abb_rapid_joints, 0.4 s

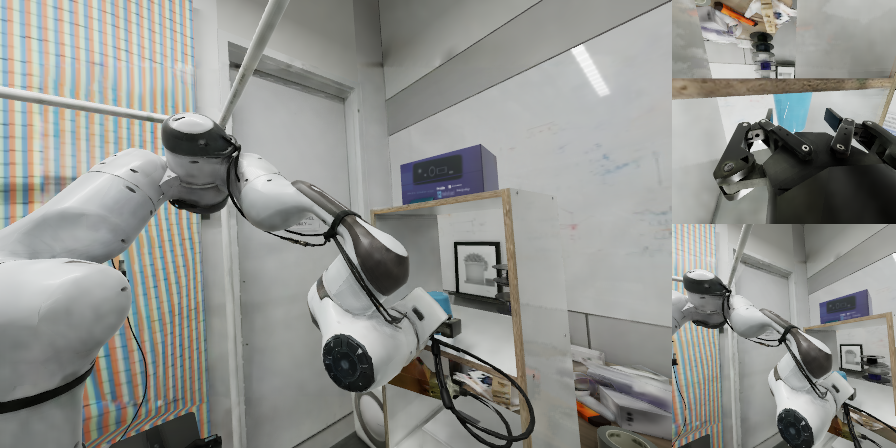R joints 49 41 -69 -139 150 97 -137, 646 -91 41, 93 33 -14, -33 94 1, 88. Camera 153 -453 247, 56 83 4, 83 -56 -7
MoveAbsJ [49.0,41.4,-68.6,-139.3,149.7,96.7,-136.8], vmax, fine, tool0;
g_MoveTo 88.0;

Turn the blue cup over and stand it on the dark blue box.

MoveAbsJ [46.1,42.1,-64.6,-134.0,152.2,100.7,-137.0], vmax, fine, tool0;
g_MoveTo 87.7;
